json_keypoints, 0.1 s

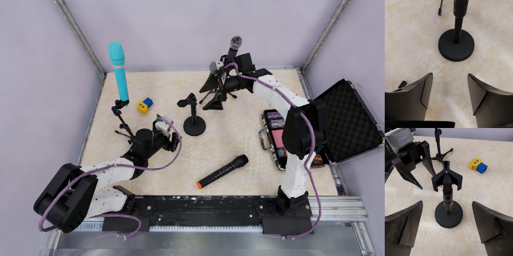R 388 -3 216, -14 97 -22, 99 14 -3, 85. L 292 130 91, 76 -55 -34, -58 -81 1, 65. Camera -109 18 862, 49 3 -87, 0 -100 -4
{"right": {"points": [404.5, -119.2, 242.0, 335.9, -10.4, 217.5, 439.6, 3.8, 214.4]}, "left": {"points": [200.9, 196.5, 132.6, 267.4, 95.8, 91.9, 317.0, 164.9, 91.0]}}

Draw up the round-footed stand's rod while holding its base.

{"right": {"points": [406.2, -122.0, 244.5, 335.5, -13.8, 223.2, 439.0, 2.7, 221.6]}, "left": {"points": [220.2, 175.6, 142.7, 292.8, 73.4, 121.6, 341.1, 141.8, 122.8]}}
